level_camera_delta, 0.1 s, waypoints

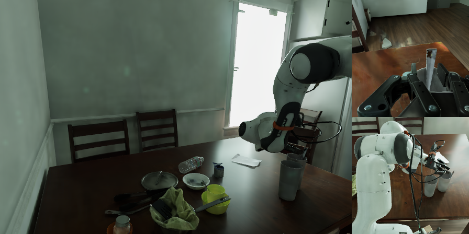R 619 367 977, 91 35 22, 23 2 -97, 40. Camera 563, 1 21 98, 100 -3 0

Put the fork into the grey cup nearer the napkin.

R466462483498502499529
